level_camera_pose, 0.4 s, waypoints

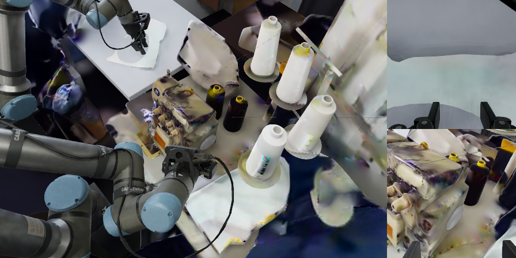R 49 765 389, 29 58 76, 96 -18 -23, 87. L -191 974 1078, 34 94 -4, -12 0 -99, 49. Camera 1011, 5 84 53, 100 -6 0
R512691347529558576596482477087 L452743520534594496488500401049

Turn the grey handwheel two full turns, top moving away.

R512691347529558576596482477088 L450724518534594496488500401071
